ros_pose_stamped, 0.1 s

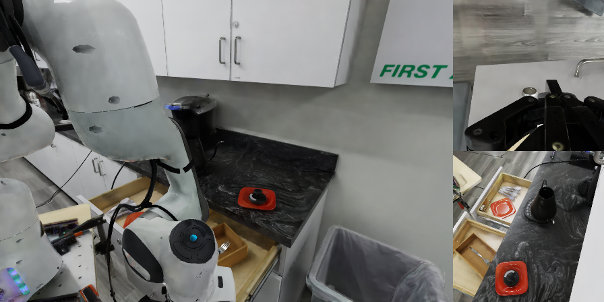R 296 -238 151, 3 25 -97, -36 91 22, 0. Camera 188 -568 729, 50 78 -37, 85 -53 2
pose: {position: {x: 0.2964, y: -0.2381, z: 0.1509}, orientation: {x: -0.180, y: 0.976, z: 0.121, w: 0.037}}
gripper: {position: 0.0001}

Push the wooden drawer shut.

pose: {position: {x: 0.3194, y: -0.2278, z: 0.1499}, orientation: {x: -0.177, y: 0.975, z: 0.125, w: 0.040}}
gripper: {position: 0.0002}
